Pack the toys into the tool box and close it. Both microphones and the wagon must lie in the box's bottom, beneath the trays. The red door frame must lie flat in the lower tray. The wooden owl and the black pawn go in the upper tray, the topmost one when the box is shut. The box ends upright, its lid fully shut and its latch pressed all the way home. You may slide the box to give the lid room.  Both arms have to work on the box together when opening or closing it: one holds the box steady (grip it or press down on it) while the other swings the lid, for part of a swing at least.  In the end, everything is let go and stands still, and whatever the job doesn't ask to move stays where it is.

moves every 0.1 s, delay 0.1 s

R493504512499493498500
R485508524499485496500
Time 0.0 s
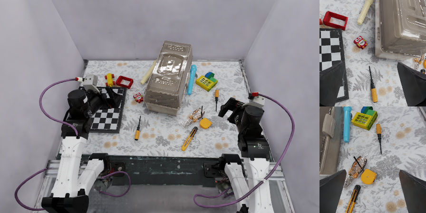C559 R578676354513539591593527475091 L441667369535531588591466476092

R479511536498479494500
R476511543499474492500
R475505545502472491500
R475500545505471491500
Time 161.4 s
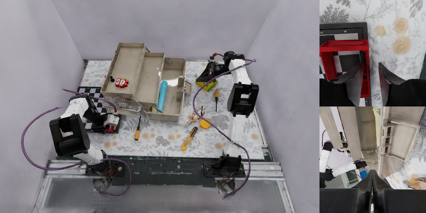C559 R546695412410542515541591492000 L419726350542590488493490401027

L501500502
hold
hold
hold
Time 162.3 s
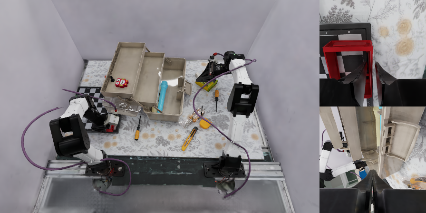C559 R546694412410542516541591493000 L419726351543590490493492401003

hold
L499501498
L499501498
L499501498
L499501498
L499501498
L499501498
L499492499
L499482500
L499469501
L499457502
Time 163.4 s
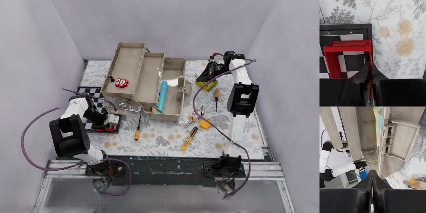C559 R546694412410542516541591493000 L419724351544589490493492401002

L504447502499498501499
L509442499500496501499
L526439492499488500499
L540437486499481499499
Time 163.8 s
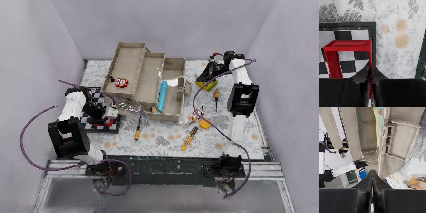C559 R546694412410542516541591493000 L421710353542590492495493400002

L552437483499474498499
L556436483500469497499
L556437484499465497499
L555438486499463497499
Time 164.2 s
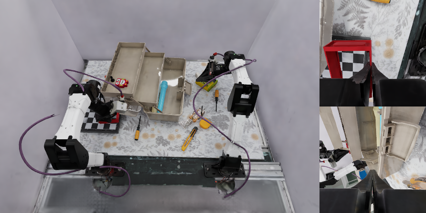C559 R546694412410542516541591493000 L438693348543590502514496401002

L553442492499461497499
L550446498500460498499
L542456509501460499499
L537463519502462499499
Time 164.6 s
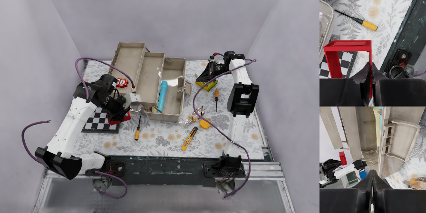C559 R546694412410542516541591493000 L456677342544589510538492408002

L530473527503466500499
L529478536505468500499
L530480541508470499499
L530480542510473499499
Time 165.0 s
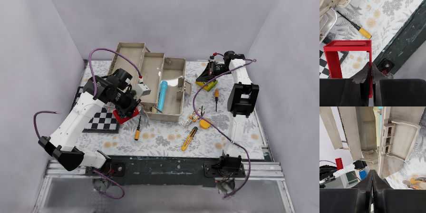C559 R546694412410542516541591493000 L466673347537591517561490421003

L530483547510474498499
L529485551511475498499
L529487555511475497499
L522488545511480497499
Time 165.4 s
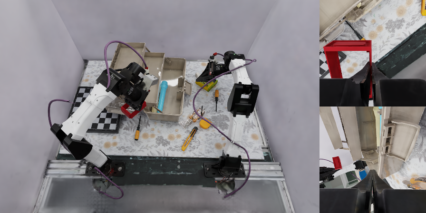C559 R546694412410542516541591493000 L475672356531592525576492435003

L521488546511481497499
L520488548511480497499
L523488555512479497499
L517490546511483498499
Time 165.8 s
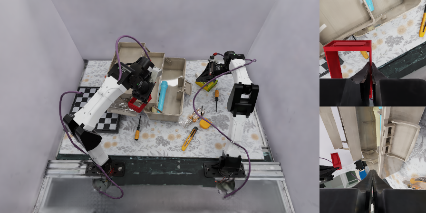C559 R546694412410542516541591493000 L482674368526591532586493450003

L512494546510482499499
L508493549511481498499
L508493556512479498499
L501500558511478499499
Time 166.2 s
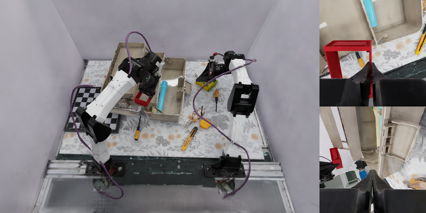C559 R546694412410542516541591493000 L487676376522591536591494460003

L493504561510477500499
L486504561511477500499
L488497551511482499499
L490505542509485501499
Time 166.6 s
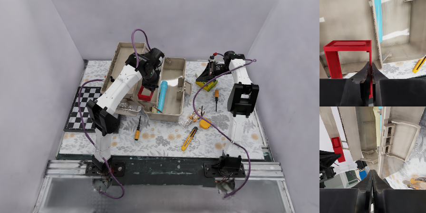C559 R546694412410542516541591493000 L485682389513591538597496477003

L493510535506489502499
L495508530506491502499
L496511527507493502499
L495508523509494501499
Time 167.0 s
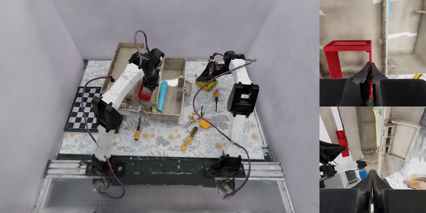C559 R546694412410542516541591493000 L485690393507593535599499483003

L496507521510495500499
L495504519510496500499
L496491520513496498499
L496485520514496497499
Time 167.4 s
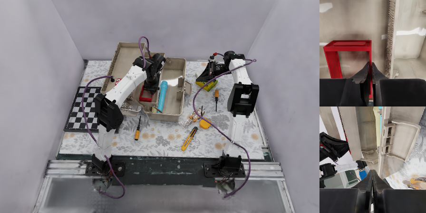C559 R546694412410542516541591493000 L485697393506594534599500484003

L496488519512496498499
L495490518511496499499
L495493518511497499499
L494496516510497500499
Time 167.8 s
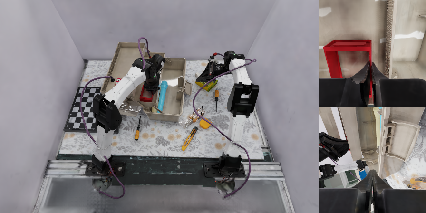C559 R546694412410542516541591493000 L485697394507593536599498484003

L494498516509497500499
L494497516508497501499
L494497516507497501499
L493497515507497501499
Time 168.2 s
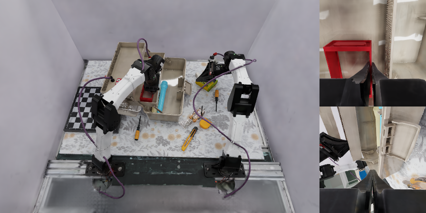C559 R546694412410542516541591493000 L485697394508592538599497484003

L493497514507497502499
L493497514506497502499
L493496514506497502499
L493496513506497502499
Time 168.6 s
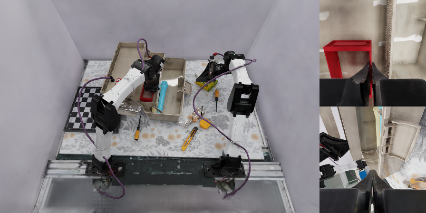C559 R546694412410542516541591493000 L485697395509592539599497485003

L494496513506497502499
L495496511505498501499
L497496507503499500499
L500497504
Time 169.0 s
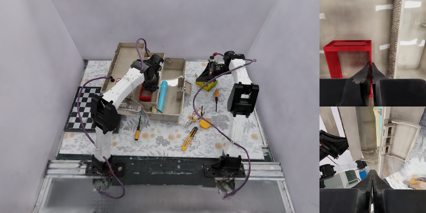C559 R546694412410542516541591493000 L484697398506590543599500487003

L501497501
L502498499
L502498499
L502498499
L502498499
L502498499
L502498499
L502498499
L502498499
L502498499
L501498499
L501498500
L501498500
L501498500
L501498500501500500520
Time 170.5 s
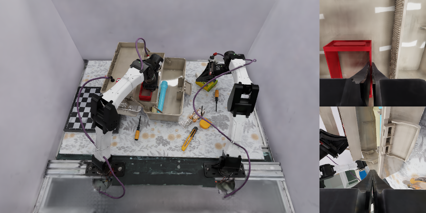C559 R546694412410542516541591493000 L483697398506590543599499488003

L501498500501500500520
L500498500501500500517
hold
hold
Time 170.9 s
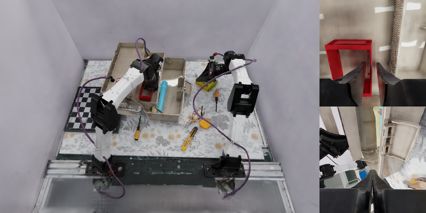C559 R546694412410542516541591493000 L484697398506590543599499487021

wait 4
L499485500
L499472500
L498454500503500499500
L496449498504499498500
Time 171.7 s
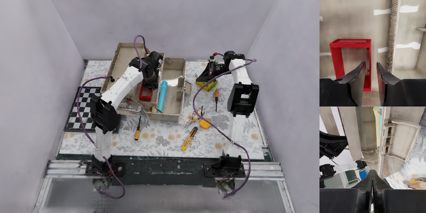C559 R546694412410542516541591493000 L485683400511585551599494487021

L480461501504498499500
L466471506504497499500
L453473513506496498500
L445460519510495494500
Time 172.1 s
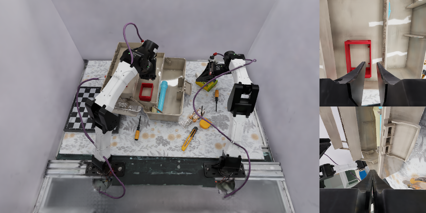C559 R546694412410542516541591493000 L476672403512581557599493491021

L450458518512496493507
L459465518512498493507
L470475519510500494505
L472487521508501495500
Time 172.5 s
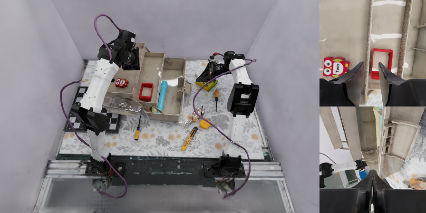C559 R546694412410542516541591493000 L462660408512573568599488495028

L469494524507500495500
L469496523506500496500
L467496524507500496505
L467497525507501496505
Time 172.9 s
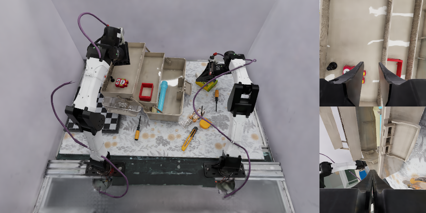C559 R546694412410542516541591493000 L451658415511569572599485498029

L467500525507501497500
L466504526507501497500
L467507526506501498500
L467508527506501498500
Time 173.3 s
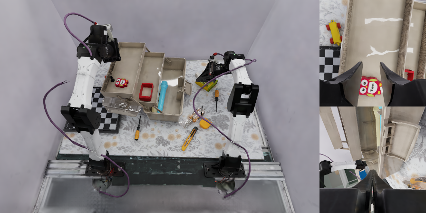C559 R546694412410542516541591493000 L438659422510565576599483501032

L478505521505502498500
L477509523504502498505
L475514525503502498505
L468518528502501498500
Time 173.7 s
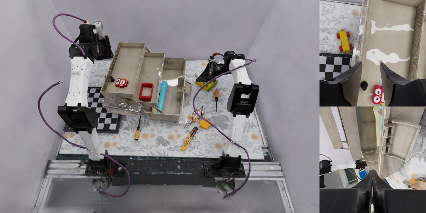C559 R546694412410542516541591493000 L428656427509559581598483502037

L470521527
L470525528500501498500
L472522529501502498500
L468518530503502497500
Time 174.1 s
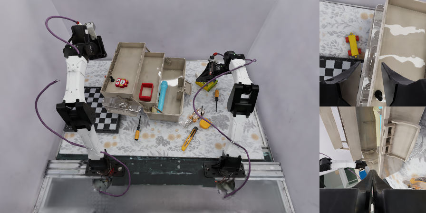C559 R546694412410542516541591493000 L417662432507560580598482505037

L474513525504501497500
L476520524502501497505
L479527523500501496505
L479533524498501496500
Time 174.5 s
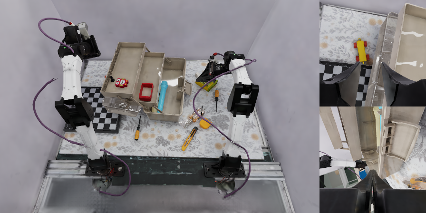C559 R546694412410542516541591493000 L409665437506558581598481507041

L479544524495500495500
L481548521494499495500
L487544518495500495500
L494547515494500494505
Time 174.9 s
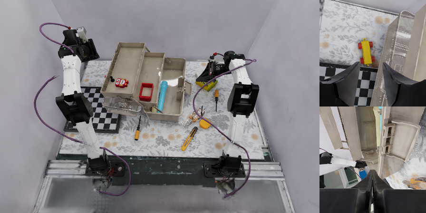C559 R546694412410542516541591493000 L403676441505563578597479510041

L497552512492499493505
L499560510489499491500
L502569508487498490500
L503573506485497490500
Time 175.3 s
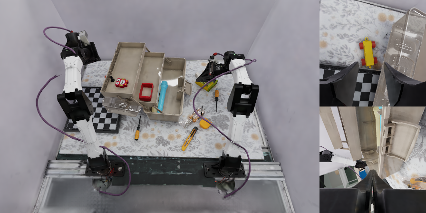C559 R546694412410542516541591493000 L402686443506567574597477512046

L505570503485497490500
L505556502488497491500
L506551501489497492500
L507546499490497492500
